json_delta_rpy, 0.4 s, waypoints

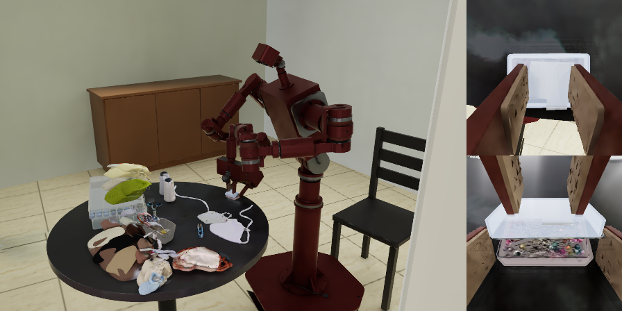R 379 -21 19, 72 44 -54, 53 -85 1, 61. L 402 -6 44, 0 -1 -100, 51 -86 1, 24. Base. Camera 950 1659 850, -30 -89 -34, -95 32 0

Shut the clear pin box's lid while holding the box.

{"right": {"grip": 0.80}, "left": {"position": {"x": -2.0, "y": -1.4, "z": -1.7}}, "base": {"forward": 0.2, "left": 0.1, "turn_left": 0.0}}
